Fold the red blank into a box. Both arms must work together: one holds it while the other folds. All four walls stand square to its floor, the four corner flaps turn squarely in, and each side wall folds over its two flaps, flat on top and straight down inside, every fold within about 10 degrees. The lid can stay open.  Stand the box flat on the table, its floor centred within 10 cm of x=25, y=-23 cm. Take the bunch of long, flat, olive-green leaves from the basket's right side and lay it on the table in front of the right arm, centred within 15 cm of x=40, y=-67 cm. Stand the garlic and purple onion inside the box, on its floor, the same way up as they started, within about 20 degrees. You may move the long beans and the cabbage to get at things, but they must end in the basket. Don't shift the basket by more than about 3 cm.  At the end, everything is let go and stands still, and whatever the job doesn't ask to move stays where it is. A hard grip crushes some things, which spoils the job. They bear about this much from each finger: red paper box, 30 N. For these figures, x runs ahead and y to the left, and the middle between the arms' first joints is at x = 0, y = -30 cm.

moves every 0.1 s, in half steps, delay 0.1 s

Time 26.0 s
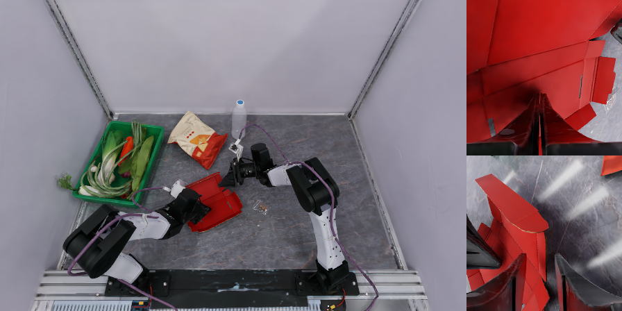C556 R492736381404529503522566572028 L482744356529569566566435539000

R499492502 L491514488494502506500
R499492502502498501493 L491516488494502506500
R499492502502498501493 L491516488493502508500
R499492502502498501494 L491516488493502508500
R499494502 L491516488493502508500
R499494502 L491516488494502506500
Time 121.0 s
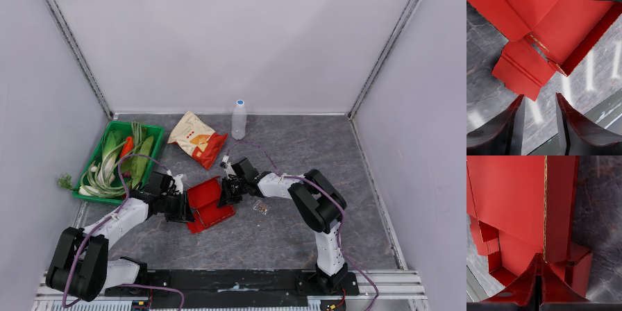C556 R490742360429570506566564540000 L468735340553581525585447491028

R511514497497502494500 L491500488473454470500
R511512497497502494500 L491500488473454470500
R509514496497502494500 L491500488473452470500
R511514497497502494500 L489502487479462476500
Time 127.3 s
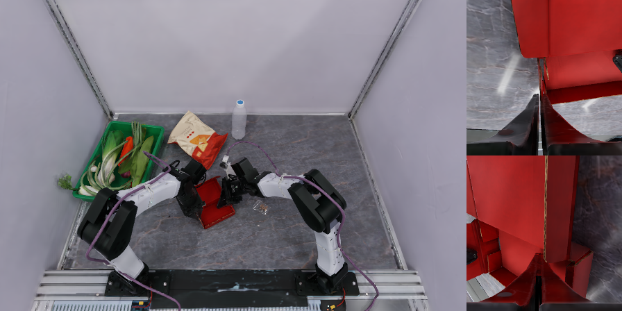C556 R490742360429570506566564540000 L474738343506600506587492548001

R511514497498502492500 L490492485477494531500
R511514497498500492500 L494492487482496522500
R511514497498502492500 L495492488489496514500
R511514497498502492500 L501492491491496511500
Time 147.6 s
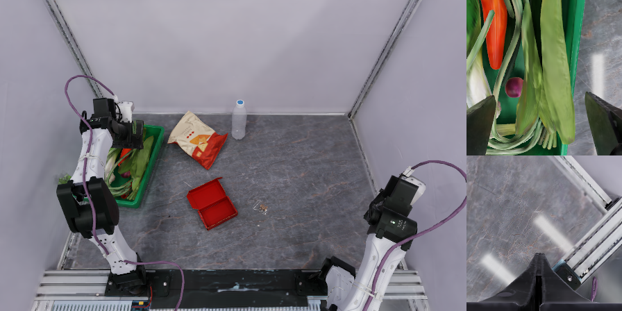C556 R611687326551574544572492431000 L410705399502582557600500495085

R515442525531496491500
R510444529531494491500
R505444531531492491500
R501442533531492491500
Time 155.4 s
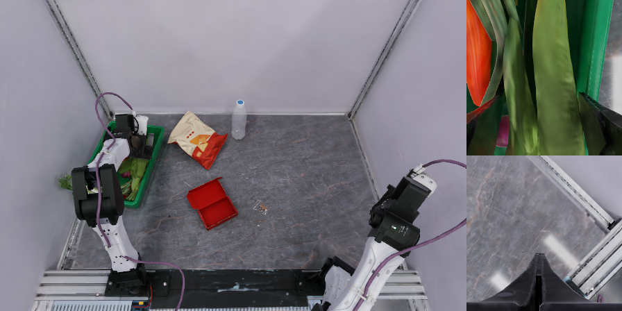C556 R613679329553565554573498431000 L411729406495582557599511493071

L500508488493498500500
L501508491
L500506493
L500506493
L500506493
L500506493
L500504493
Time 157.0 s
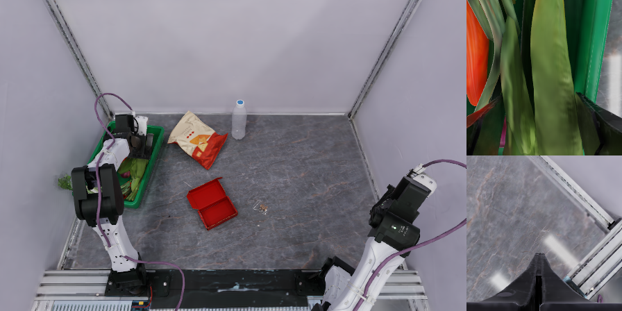C556 R613680329553565554573498431000 L412730406496582557599510493065

L499502495496500502460
L499504495
L499502495
L499502495
L498502496
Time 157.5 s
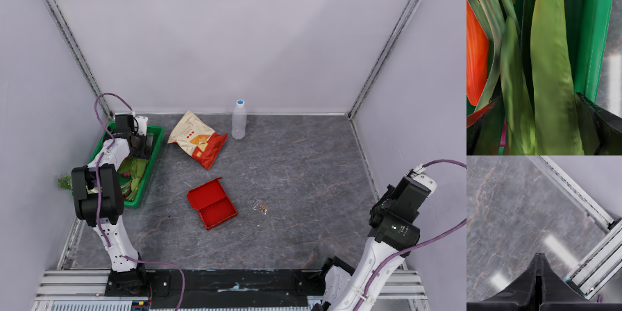C556 R613680329553565554573498431000 L412730406496582557599510493065

L498502496
L499502495
L499502495
L499502495
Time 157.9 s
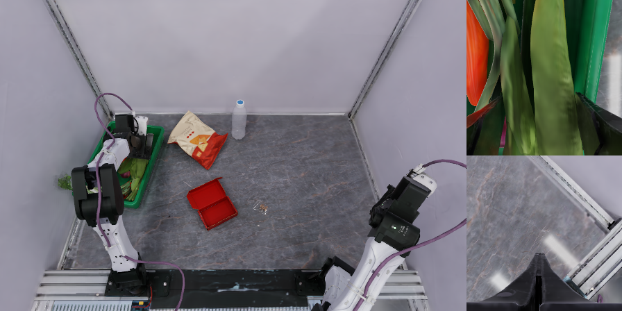C556 R613680329553565554573498431000 L412730406496582557599510493065

L498502496
L496502495
L499502495
L499502495
L498502496
L498492487494500503490
L501480479490500501490
L503464476490500501490
L505448480492500502490
L508430486
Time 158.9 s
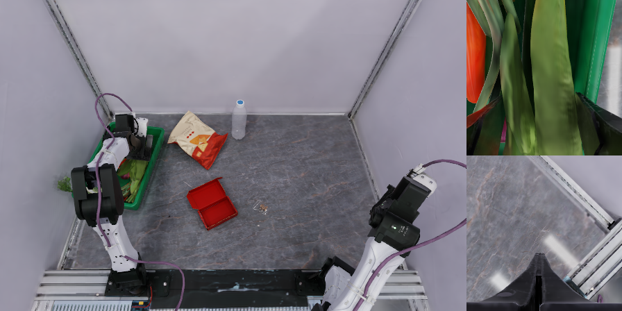C556 R613680329553565554573498431000 L411730402496586551599509493065

L510412494506500501490
L516392500513500501490
L521372503518500501490
L531346507525500501490
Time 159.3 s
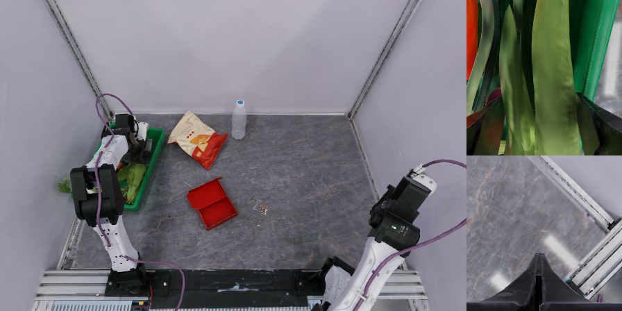C556 R613680329553565554573498431000 L412730394495592538599508493065

L524354521531500502490
L531340526537500501490
L528360535539500500490
L534340548547502500490
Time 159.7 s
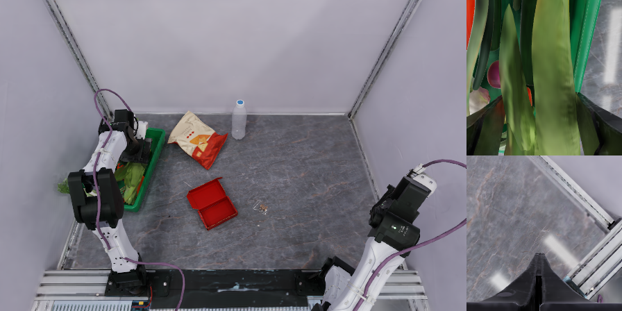C556 R613680329553565554573498431000 L413722389494594533599509493064

L527356556548502501490
L523368560548502501490
L528348563556502500490
L524360558553502501490
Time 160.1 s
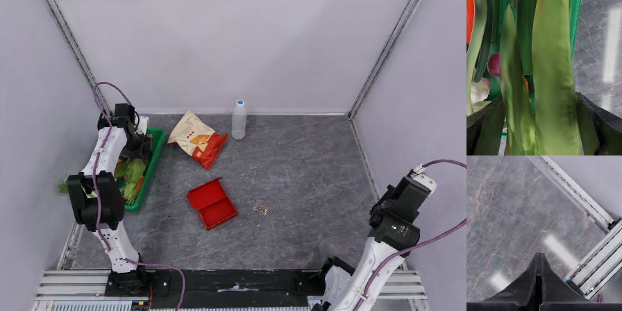C556 R613680329553565554573498431000 L416715389494594533599509492064

L523364560553502501490
L519380558551502500490
L515390553549502499490
L514394555549502499490
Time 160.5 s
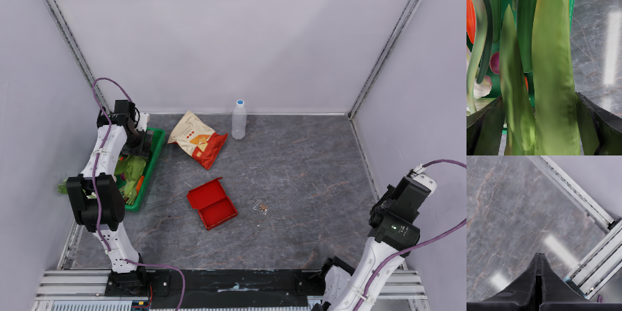C556 R613680329553565554573498431000 L417711389494593535599509492064

L514394555549502499490
L512398554547502500490
L509416552542500499490
L505448542531500499490
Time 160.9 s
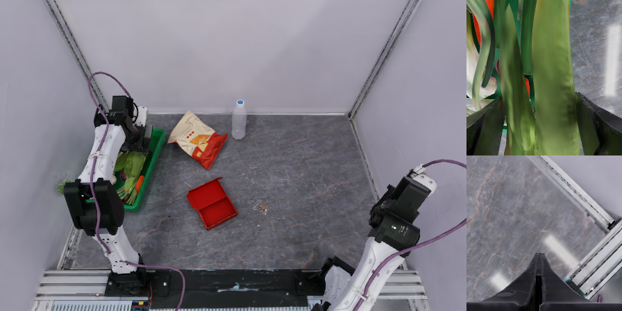C556 R613680329553565554573498431000 L418702392494589545599511492064

L501484531516500500490
L500506523507500500490
L500510516
L501514510
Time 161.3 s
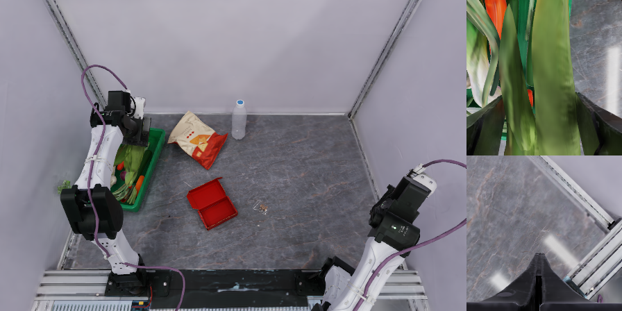C556 R613680329553565554573498431000 L418696396494583555599512494064

L501516503
L501518498494502499490
L502520497494502499490
L502518497494500499490
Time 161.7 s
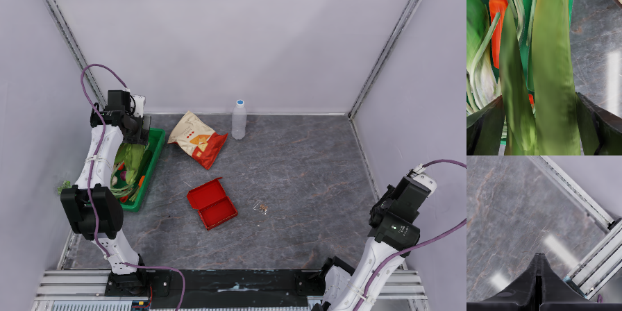C556 R613680329553565554573498431000 L418696397494582557599512494064

L500514496
L499508495
L500506493
L500504496
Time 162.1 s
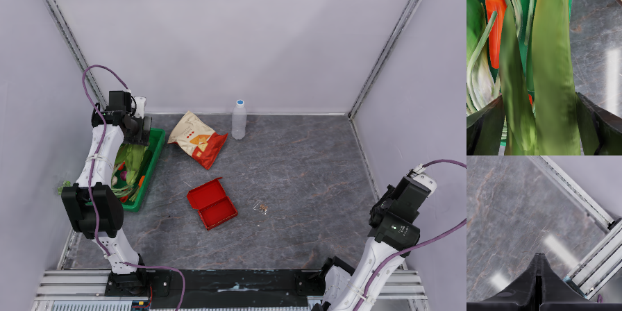C556 R613680329553565554573498431000 L418697397494583555599511494064

L500504496
hold
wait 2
L528496491497506498490
L559492486497512494490
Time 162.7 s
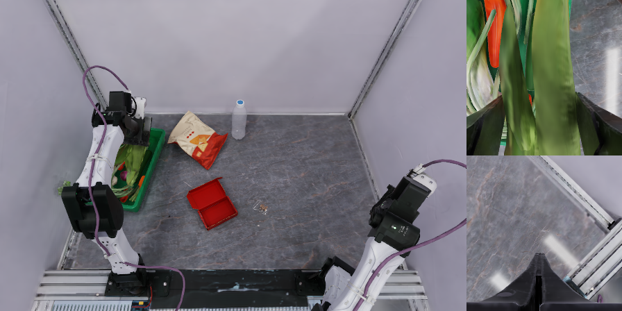C556 R613680329553565554573498431000 L418698397494583555599511494064

L586486481496518491490
L573484483496514491490
L571476482498514492490
L570468483502514492490
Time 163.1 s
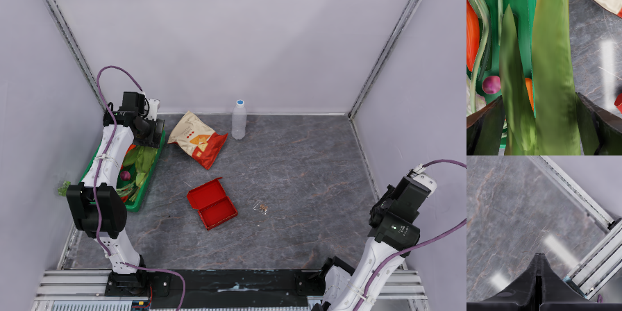C556 R613680329553565554573498431000 L430699396502585552599508485064

L583460486504518493490
L563458491506514494490
L568452491507516492490
L569450494508514491490
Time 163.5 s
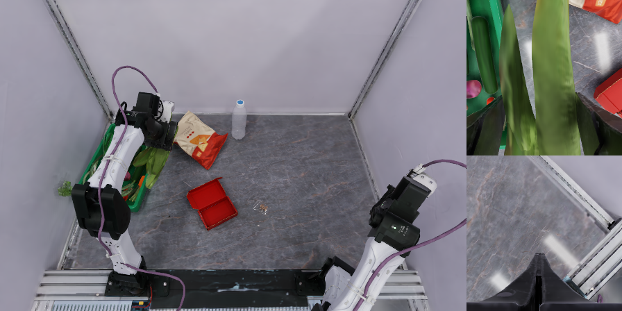C556 R613680329553565554573498431000 L442698394508586550597505476064

L579450493508516491490
L565458496507514492490
L570464495508516491490
L569470497505514491490
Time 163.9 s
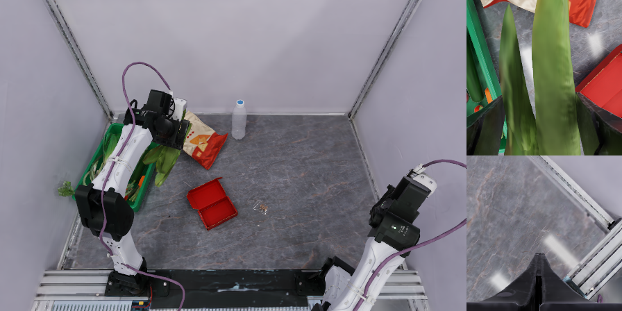C556 R613680329553565554573498431000 L453693393515584552595502468064

L581470497506516490490
L564470501508512491490
L572476496506514490490
L572480496506514490490
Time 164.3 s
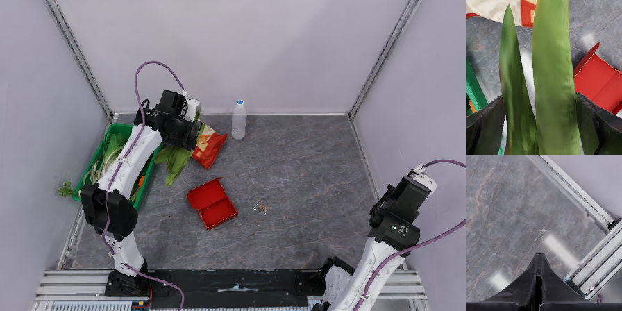C556 R613680329553565554573498431000 L464692391522583551592500461064

L581480497507514488490
L593484492508518486490
L598484491509518485490
L595484493509518485490
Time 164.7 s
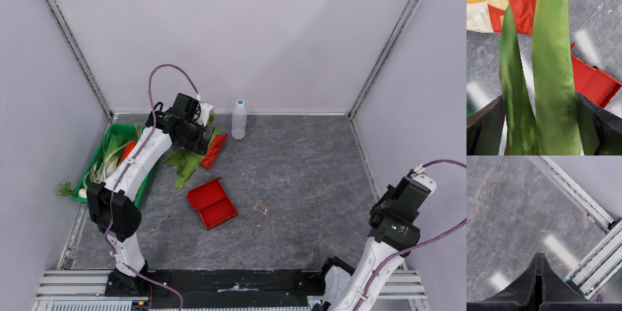C556 R613680329553565554573498431000 L475693388529583548588496453064

L593492492508516486490
L594498490506518485490
L592498489506516485490
L593498488506518485490
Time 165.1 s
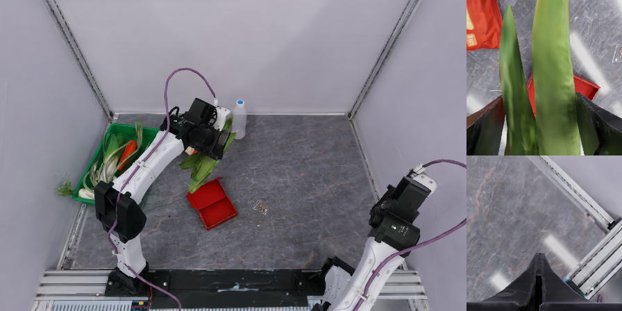C556 R613680329553565554573498431000 L489693384537581546583493445064

L596500487506518485490
L593502488504518486490
L597504490503516483490
L599500494502514480490
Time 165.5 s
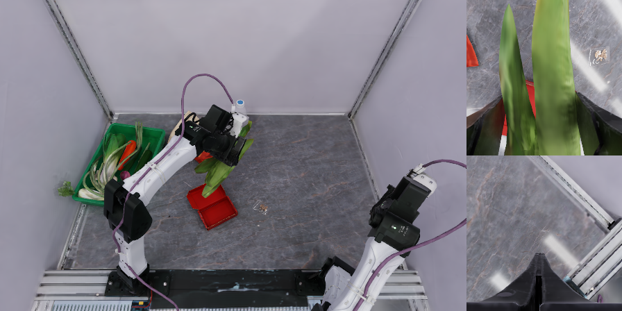C556 R613680329553565554573498431000 L503696380545579541577489437064

L603490496504512477490
L581480504506508478490
L584478508505506475490
L586482511504506474490
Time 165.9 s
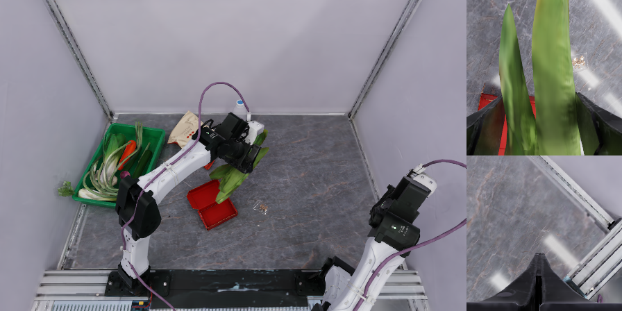C556 R613680329553565554573498431000 L515701376551579536572484433064

L601488511503506472490
L580488510503504476490
L583492505501506475490
L586488507501504475490
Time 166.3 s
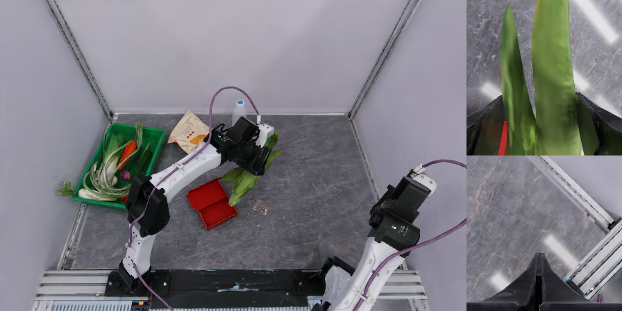C556 R613680329553565554573498431000 L526705376556576532570477432064

L600492512500504472490
L583488512501504475490
L585494506500506477490
L585494506499506474490
